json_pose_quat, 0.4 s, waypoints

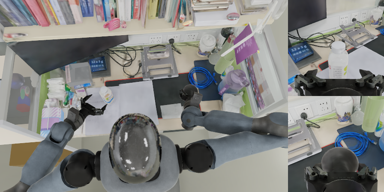R 383 -309 123, 67 -20 -71, -38 -92 -10, 83. L 376 202 137, 69 -49 -53, -59 -81 -1, 103. Camera -49 -21 1299, 34 -2 -94, -8 -100 -1
{"right": {"position": [0.383, -0.309, 0.123], "rotation": [0.028, 0.903, -0.199, 0.379], "gripper": 0.083}, "left": {"position": [0.376, 0.202, 0.137], "rotation": [0.146, 0.832, -0.271, 0.462], "gripper": 0.103}}

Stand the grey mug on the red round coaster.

{"right": {"position": [0.397, -0.345, 0.103], "rotation": [0.104, 0.888, -0.254, 0.369], "gripper": 0.042}, "left": {"rotation": [0.147, 0.832, -0.270, 0.462]}}
